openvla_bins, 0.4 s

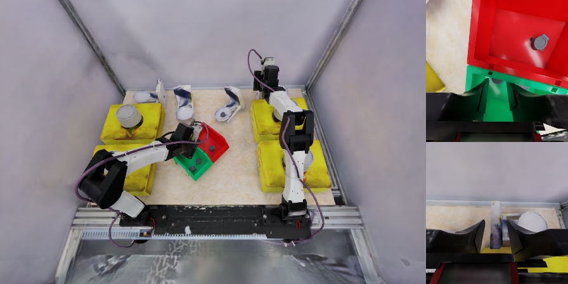R 264 -322 1010, 2 -59 81, 100 -4 -6, 53. L -119 42 918, 23 -6 97, 86 48 -18, 40. Camera 857, -3 -49 -87

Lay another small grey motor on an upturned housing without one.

128 128 128 128 128 128 163 129 125 126 131 130 127 122
